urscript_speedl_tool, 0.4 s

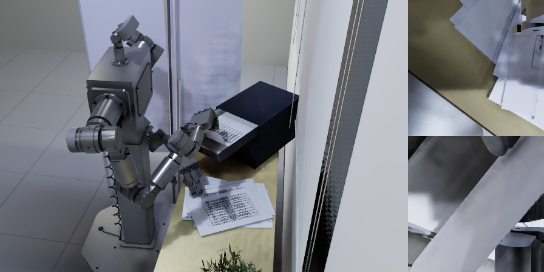R 13 1108 1630, 27 95 19, -56 31 -77, 0, tips -61 -84 118, -59 -91 115, -31 -92 92, -6 -90 64. L -88 1348 1564, -11 99 -4, 83 7 -55, 95, tips -60 62 142, -80 167 130, -60 197 128, -11 105 32. Camera 1374, 0 56 83, 100 0 0

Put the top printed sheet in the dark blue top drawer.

speedl(in_tool([0.001, -0.031, 0.013, 0.00, 0.00, 0.00]), a=5) # right
rq_move(255) # right
set_thumb([0.000, 0.000, 0.000]) # right
set_index([0.000, 0.000, 0.000]) # right
set_middle([0.000, 0.000, 0.000]) # right
set_ring([0.000, 0.000, 0.000]) # right
speedl(in_tool([0.000, 0.000, 0.000, 0.00, 0.00, 0.00]), a=5) # left
rq_move(66) # left
set_thumb([0.000, 0.000, 0.000]) # left
set_index([0.000, 0.000, 0.000]) # left
set_middle([0.000, 0.000, 0.000]) # left
set_ring([0.000, 0.000, 0.000]) # left
